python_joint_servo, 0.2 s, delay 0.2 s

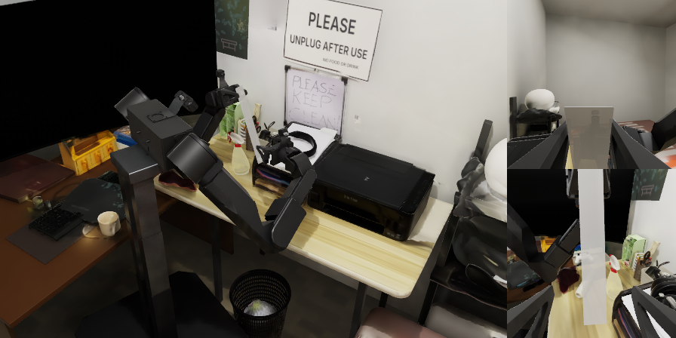R joints -32 27 24 -90 -80 63 47, 388 -64 330, -5 100 -2, 100 5 0, 81. L joints 30 -4 6 108 88 -43 -64, 375 85 483, 12 -91 41, -99 -14 0, 39. Camera -548 -1258 1255, 49 67 -56, 81 -59 0
right.servo_j([-0.558, 0.478, 0.414, -1.566, -1.395, 1.108, 0.817])
right.gripper.move(0.081)
left.servo_j([0.519, -0.068, 0.098, 1.879, 1.542, -0.743, -1.124])
left.gripper.move(0.039)

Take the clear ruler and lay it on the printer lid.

right.servo_j([-0.574, 0.470, 0.438, -1.554, -1.415, 1.113, 0.821])
right.gripper.move(0.080)
left.servo_j([0.511, -0.061, 0.074, 1.859, 1.568, -0.779, -1.126])
left.gripper.move(0.000)
